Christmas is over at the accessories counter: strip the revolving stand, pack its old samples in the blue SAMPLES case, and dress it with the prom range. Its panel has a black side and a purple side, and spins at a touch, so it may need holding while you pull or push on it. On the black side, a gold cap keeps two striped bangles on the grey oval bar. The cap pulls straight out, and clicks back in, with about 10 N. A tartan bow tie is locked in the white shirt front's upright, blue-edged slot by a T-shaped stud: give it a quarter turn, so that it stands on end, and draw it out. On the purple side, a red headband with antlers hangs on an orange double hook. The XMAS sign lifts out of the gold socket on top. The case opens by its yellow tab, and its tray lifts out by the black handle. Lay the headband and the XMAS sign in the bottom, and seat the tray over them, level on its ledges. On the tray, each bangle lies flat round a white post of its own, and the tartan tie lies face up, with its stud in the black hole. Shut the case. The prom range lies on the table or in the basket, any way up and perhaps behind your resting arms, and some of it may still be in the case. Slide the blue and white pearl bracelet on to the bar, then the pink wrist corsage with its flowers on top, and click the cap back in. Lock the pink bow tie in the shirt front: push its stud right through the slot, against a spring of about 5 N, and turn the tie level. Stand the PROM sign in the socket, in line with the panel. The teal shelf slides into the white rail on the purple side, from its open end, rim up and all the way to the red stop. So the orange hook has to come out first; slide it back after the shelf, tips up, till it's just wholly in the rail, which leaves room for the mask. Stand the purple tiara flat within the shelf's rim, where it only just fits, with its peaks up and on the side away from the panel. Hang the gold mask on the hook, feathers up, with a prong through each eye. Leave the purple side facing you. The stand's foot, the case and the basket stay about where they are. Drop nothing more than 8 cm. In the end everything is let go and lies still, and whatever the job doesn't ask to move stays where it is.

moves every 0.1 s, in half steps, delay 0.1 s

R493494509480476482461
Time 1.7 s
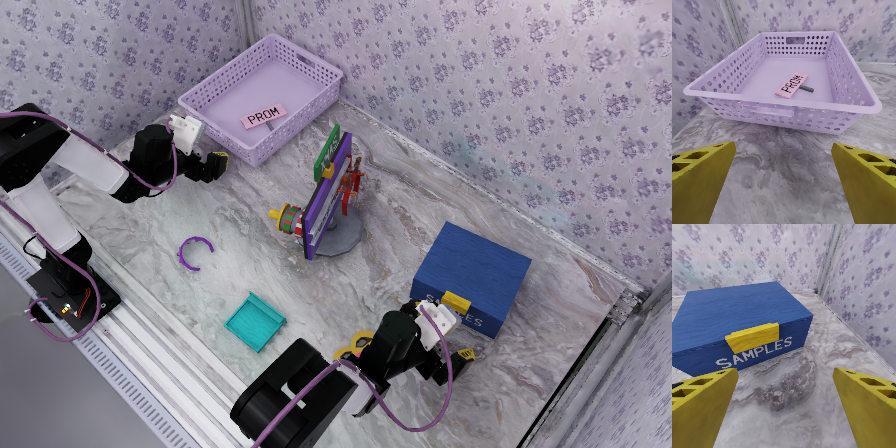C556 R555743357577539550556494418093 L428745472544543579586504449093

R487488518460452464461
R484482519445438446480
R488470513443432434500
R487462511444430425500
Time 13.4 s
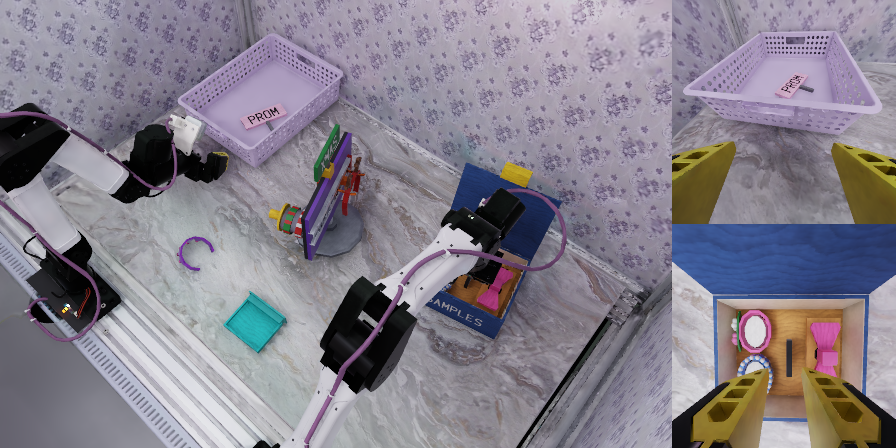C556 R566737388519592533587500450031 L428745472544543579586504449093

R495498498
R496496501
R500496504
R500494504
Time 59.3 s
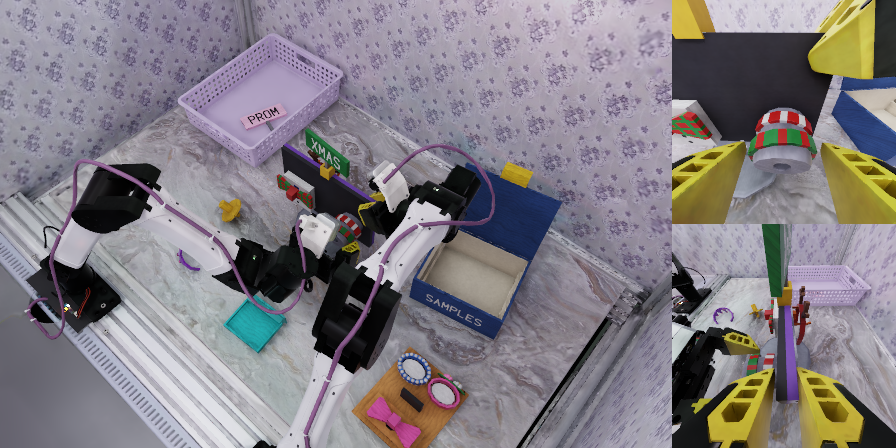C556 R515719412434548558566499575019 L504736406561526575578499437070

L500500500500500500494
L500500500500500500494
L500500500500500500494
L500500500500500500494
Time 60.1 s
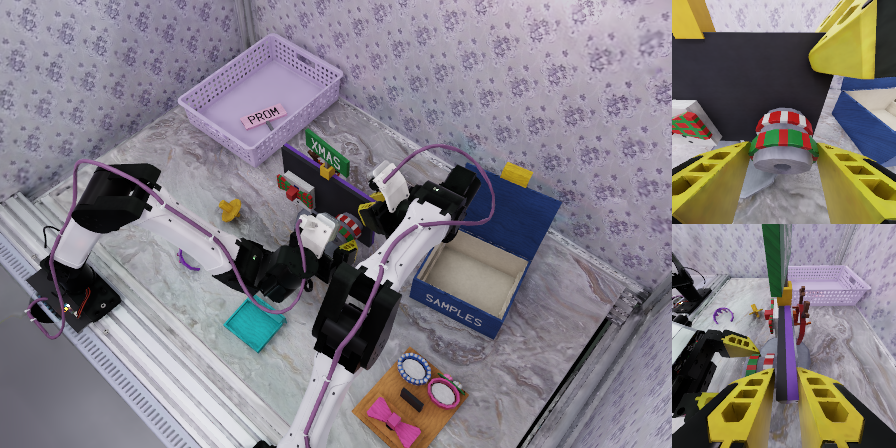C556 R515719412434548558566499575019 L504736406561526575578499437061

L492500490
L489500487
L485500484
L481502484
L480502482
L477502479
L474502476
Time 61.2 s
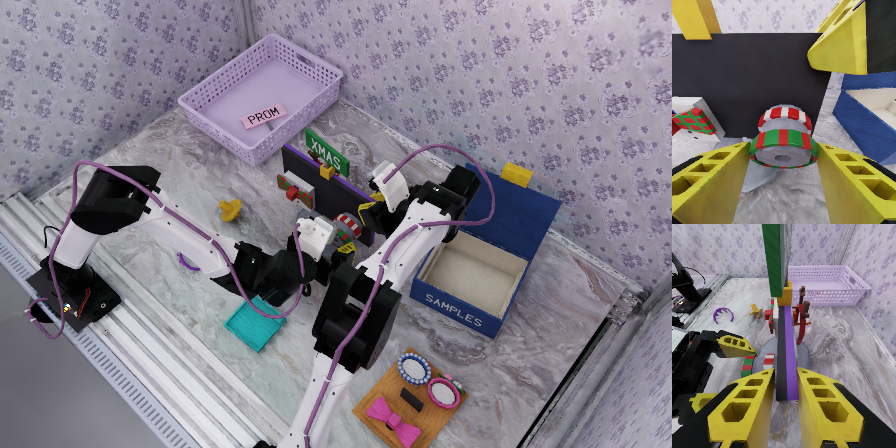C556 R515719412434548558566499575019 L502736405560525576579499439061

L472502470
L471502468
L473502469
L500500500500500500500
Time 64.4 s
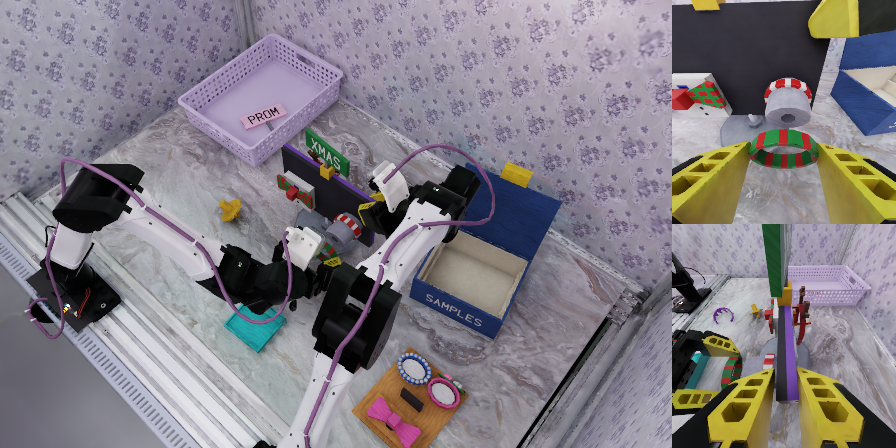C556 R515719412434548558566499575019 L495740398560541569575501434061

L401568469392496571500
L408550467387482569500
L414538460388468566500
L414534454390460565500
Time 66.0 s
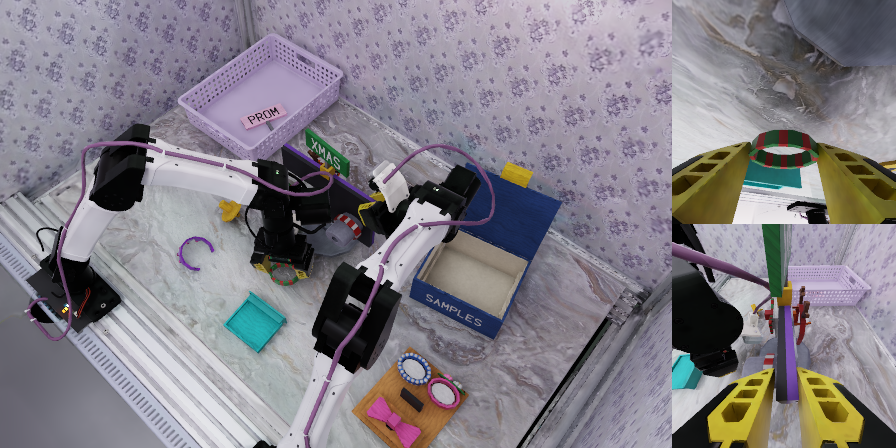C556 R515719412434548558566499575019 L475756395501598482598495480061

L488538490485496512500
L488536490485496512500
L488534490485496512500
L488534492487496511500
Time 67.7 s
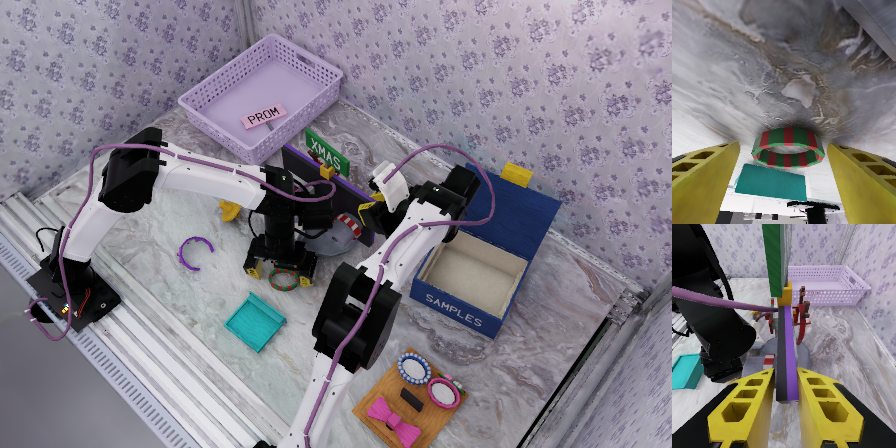C556 R515719412434548558566499575019 L473761393496597476598500482084

L503498501
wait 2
L507474512509504495500
L512450525515508494500
L537424531533520475500
L555408532552534457500
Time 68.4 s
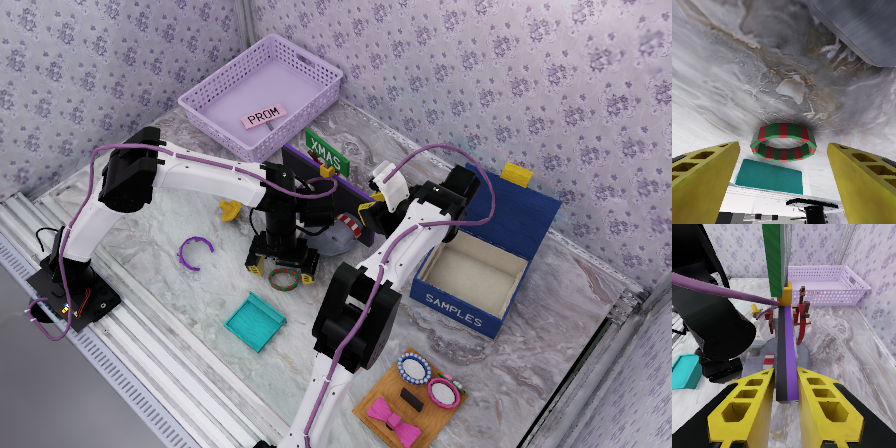C556 R515719412434548558566499575019 L475758394498598478598498481084

L556410530569544446500
L569404519579550433500
L571406518586548429500
L578410526592542426500
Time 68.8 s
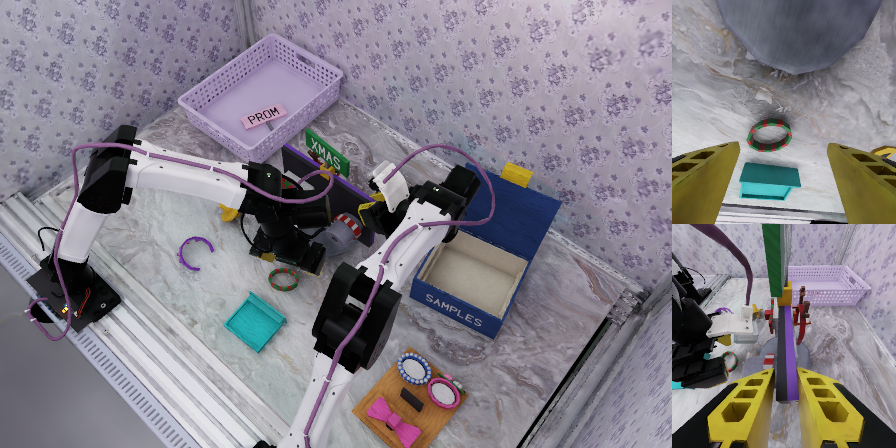C556 R515719412434548558566499575019 L480748395518598508589487455084

L582404531597532422500
L589388530599524417500
L583374528600512415500
L578362526599504411500
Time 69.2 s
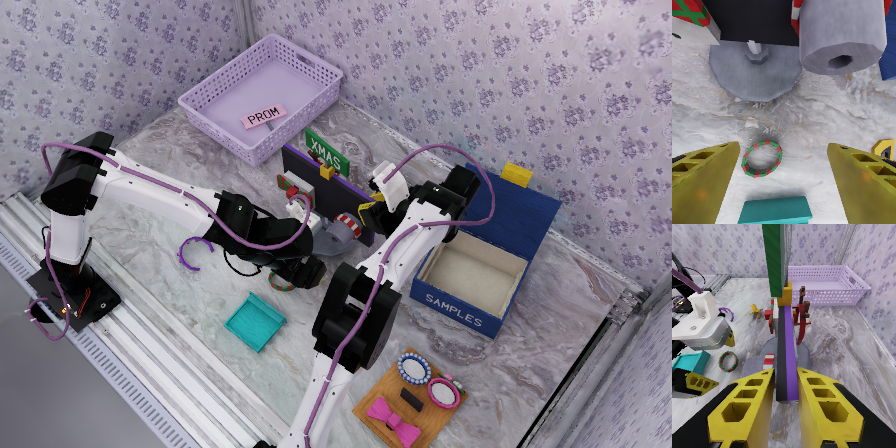C556 R515719412434548558566499575019 L485745396543583536575490435084

L565374520589494419500
L553386516579488427500
L550412524561482440500
L544454532546480457500
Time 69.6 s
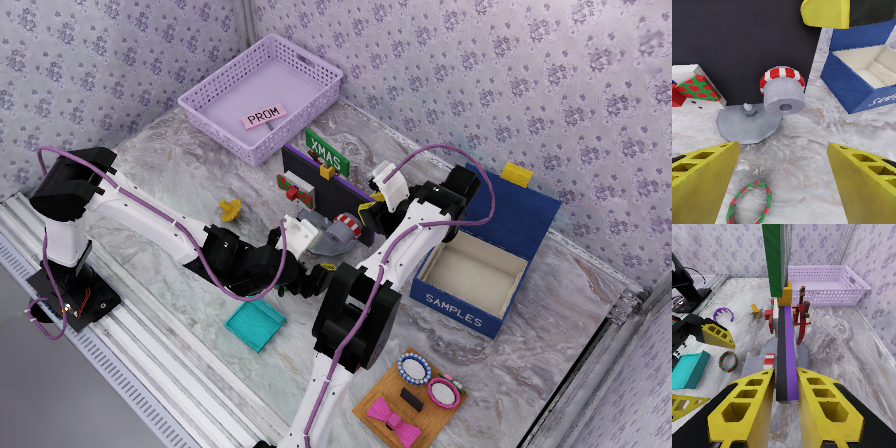C556 R515719412434548558566499575019 L494736396565547560569498427084

L531478542530482472500
L521476539517486478500
L514460536510488477500
L509458529507488478500
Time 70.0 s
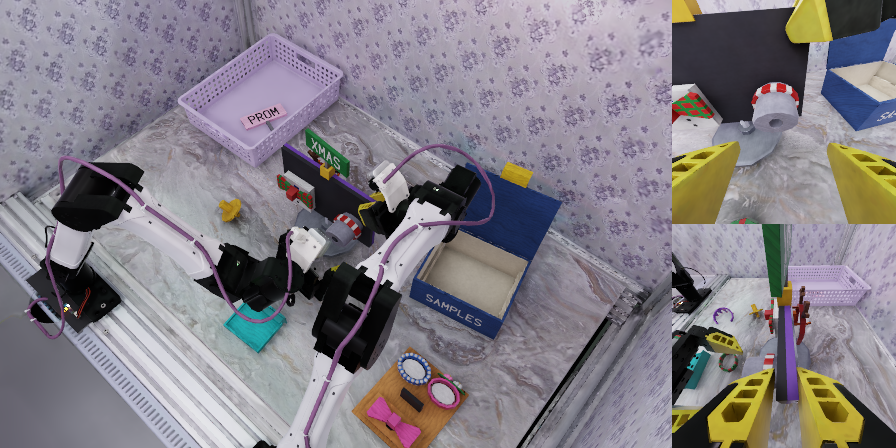C556 R515719412434548558566499575019 L499738398566534568571504429084

L507462519503490480500
L505468513504492481500
L504468511502492482500
L504468511502492482500
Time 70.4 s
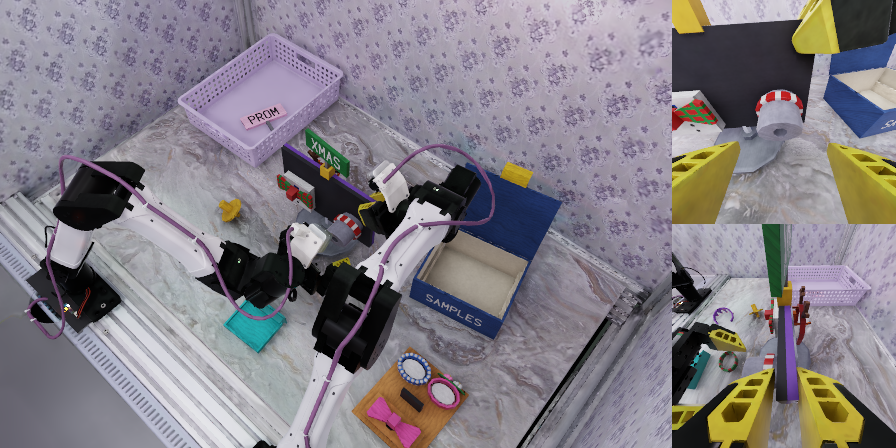C556 R515719412434548558566499575019 L499737400565531569572504430084

L504472509501494485500
L505478509501496487500
L504484505500498489500
L501490504500498494500
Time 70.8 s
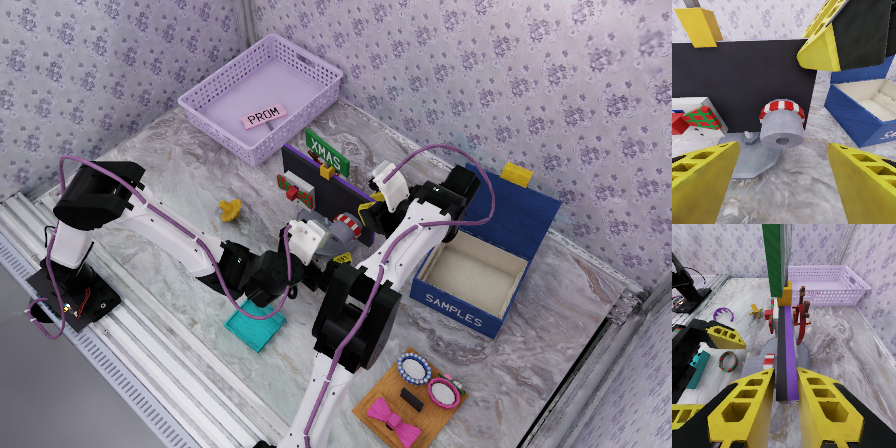C556 R515719412434548558566499575019 L500733401565526571574500433084

hold
hold
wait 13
L514508514500504500500
L530512529
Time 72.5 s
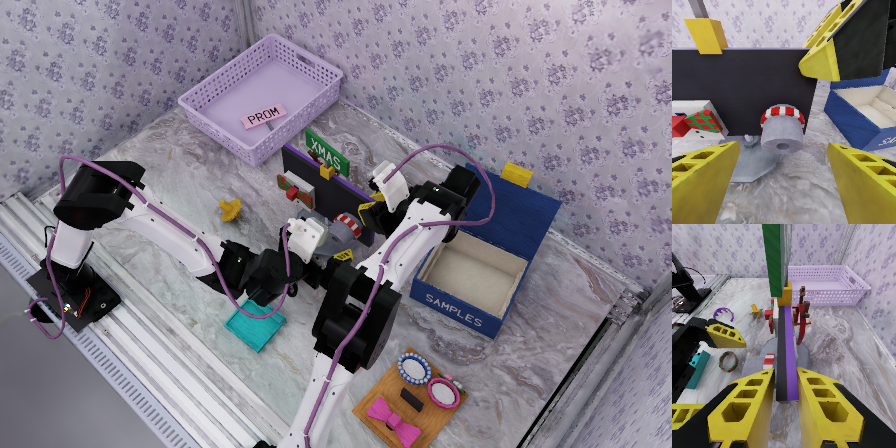C556 R515719412434548558566499575019 L500733402565526572574499433084

L538516539
L547516538
L546502521500506496500
L546486508499508492500
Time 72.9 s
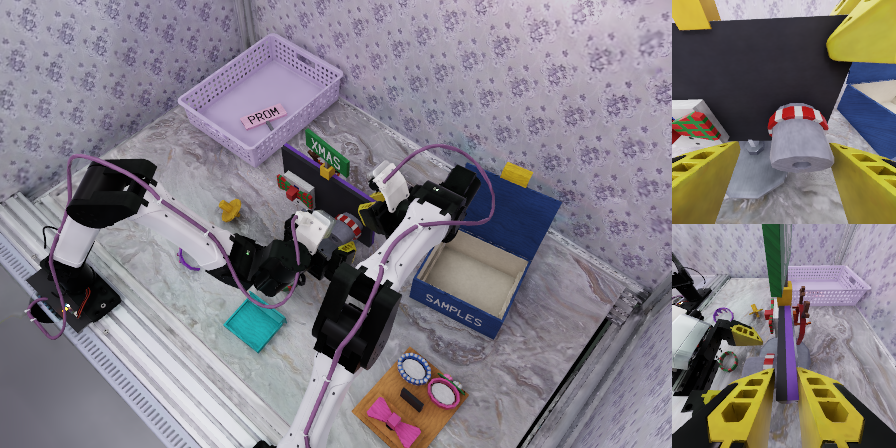C556 R515719412434548558566499575019 L502738410562528573576503435084

L541482501498508490500
L537484501498506490500
L532486499499506492500
L528486496499506492500
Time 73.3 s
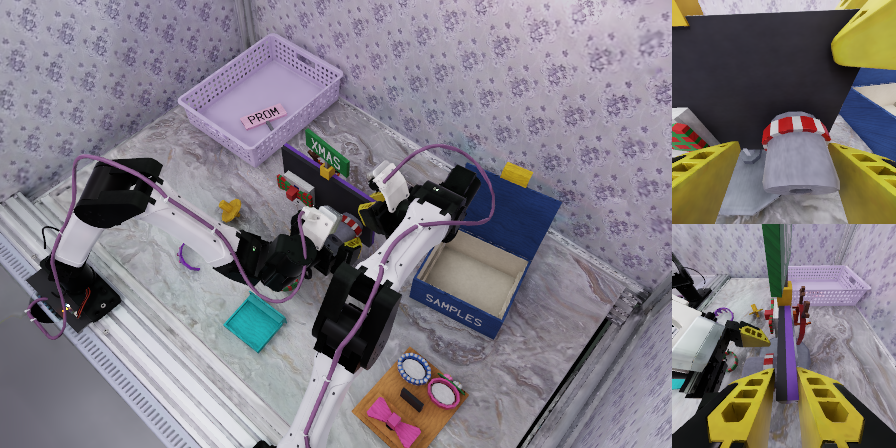C556 R515719412434548558566499575019 L504738412562528573576502435084

L525486493499506492500
L525484493499506492500
L525484493499506492500
L525484493499506492500
L521486494500504494500
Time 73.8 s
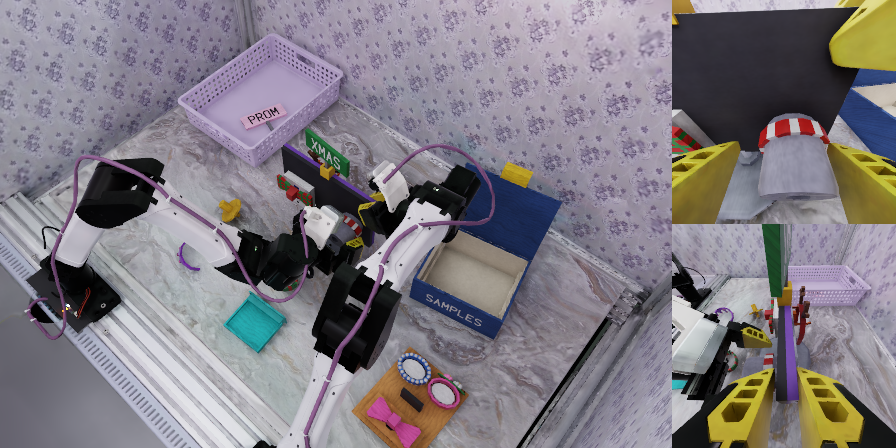C556 R515719412434548558566499575019 L506738412563527572575501434084

L513492495
L506496498
hold
hold
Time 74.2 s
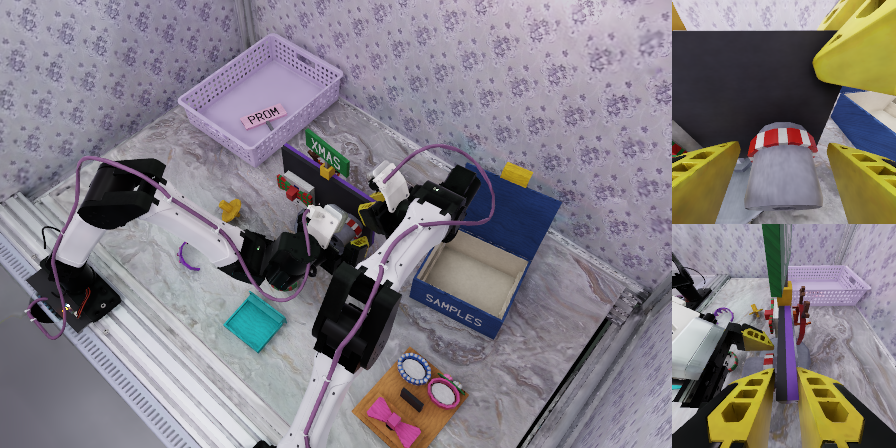C556 R515719412434548558566499575019 L508736411565526571574499433084

hold
L500502500500500500495
L500502500500500500495
L500502500500500500494
L500500500500500500494
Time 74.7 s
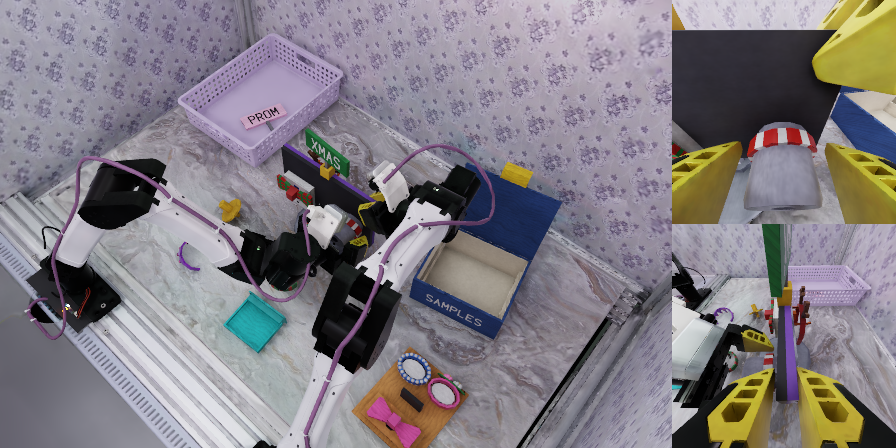C556 R515719412434548558566499575019 L508736411565526571574499433079

L500500500500500500494
L500500500500500500494
L500500500500500500494
L500500500500500500494
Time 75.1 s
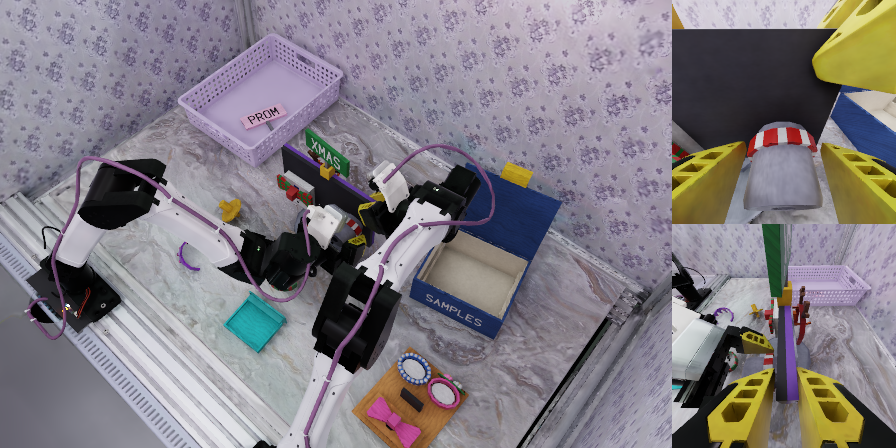C556 R515719412434548558566499575019 L508736411565526571574499433071

L500500500500500500494
L500500500500500500494
L500500500500500500494
L500500500500500500494
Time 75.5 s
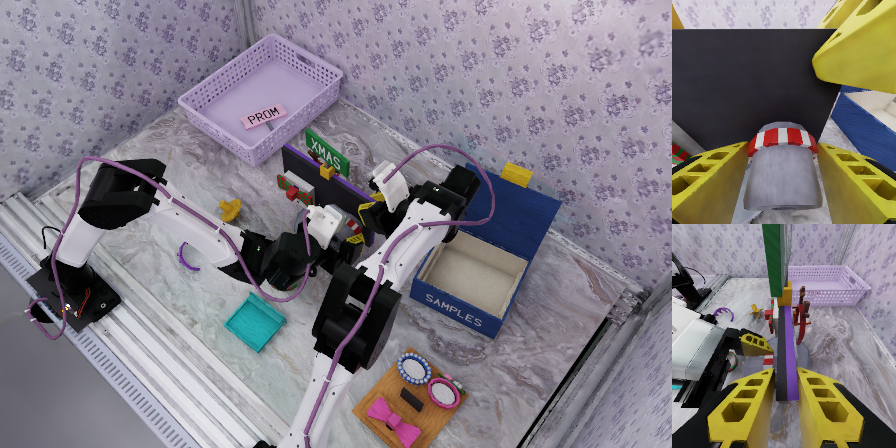C556 R515719412434548558566499575019 L508736411565526571574499433062

L499500498500500500494
L499500498500500500495
L499500498500500500495
L495500493500500500507
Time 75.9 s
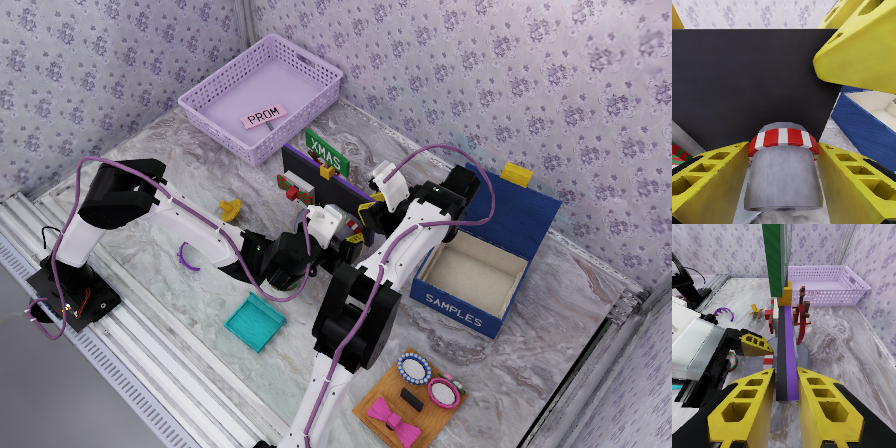C556 R515719412434548558566499575019 L508736411565526571574499433061

L492500490
L488500485
L484500485
L480500482
L478500481
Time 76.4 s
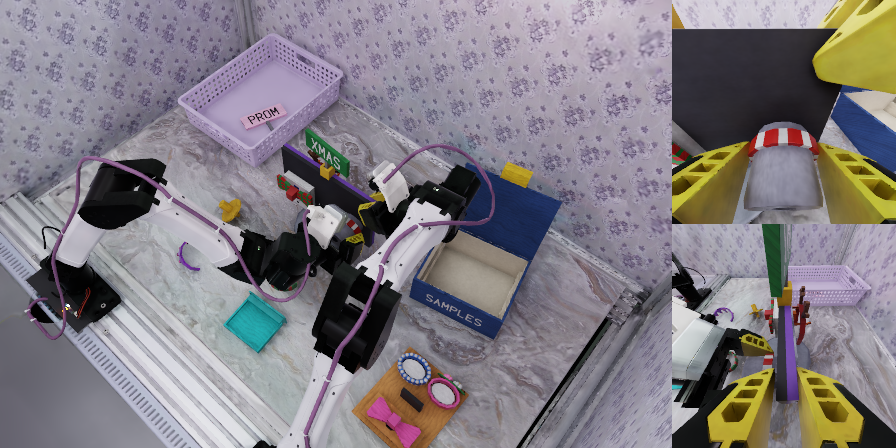C556 R515719412434548558566499575019 L508736411565526571574499433061

L474500478
L473502474
L473502474
L472502470
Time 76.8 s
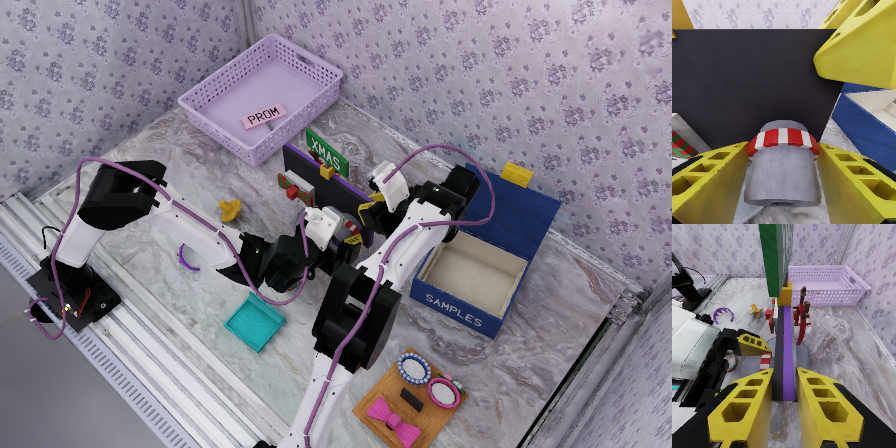C556 R515719412434548558566499575019 L507736410564524572575499434061

L471502468
L471502468
L471502468
L471502468
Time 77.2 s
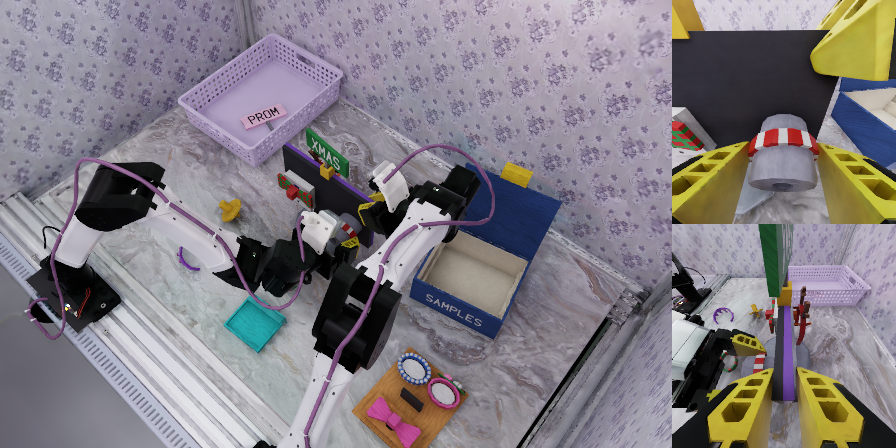C556 R515719412434548558566499575019 L505736408564524573575499434061

L471502468
L471502468
L471502468
L471502468
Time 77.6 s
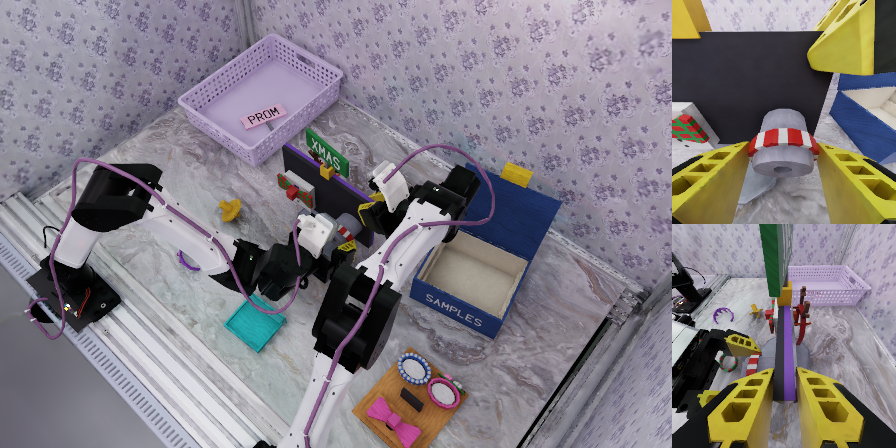C556 R515719412434548558566499575019 L504736407564524573575499434061

L469502469
L469502469
L472502472
L472502472
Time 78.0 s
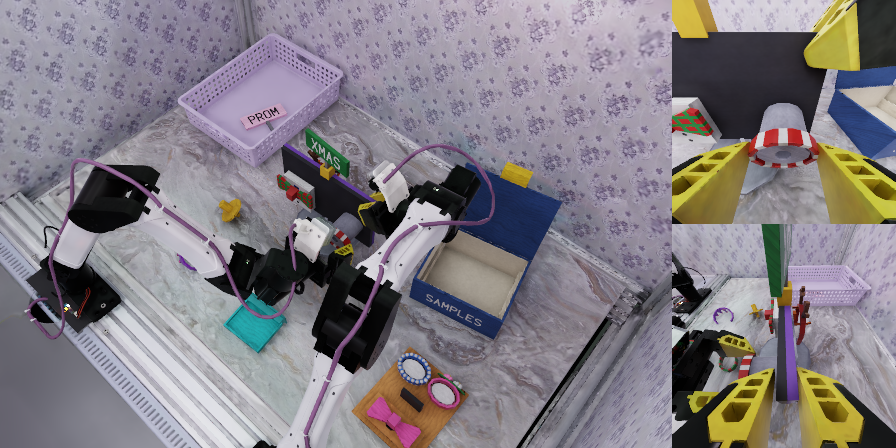C556 R515719412434548558566499575019 L502736404564523573575499434061

L472502470498504505500
L472502470498504505500
L500500500500500500500
L500500500
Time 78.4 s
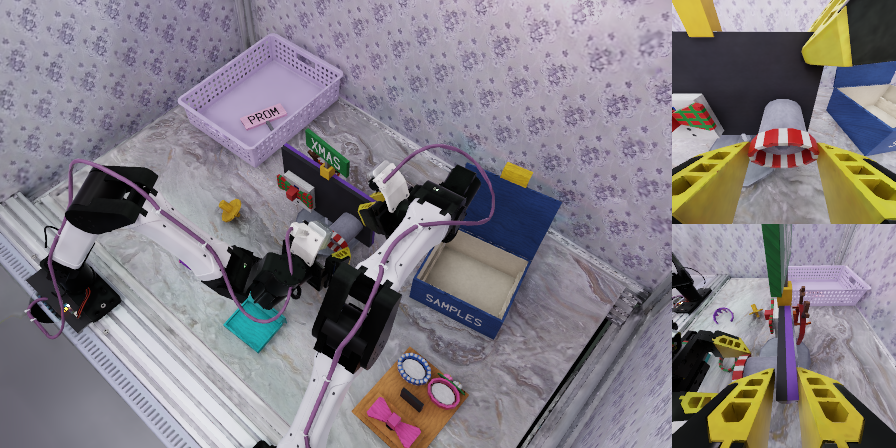C556 R515719412434548558566499575019 L501736403564523573575499434061

hold
L500498496
L497500493
L491498488
L491500486
L486500486
L484500480
L484500480
L484500485
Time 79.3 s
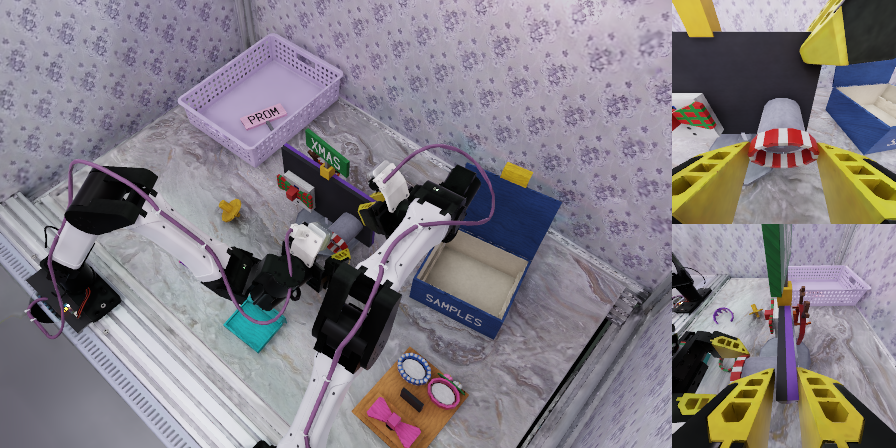C556 R515719412434548558566499575019 L501736402565523572575499433061

L483500494
L483500500
L483500500
L483500500
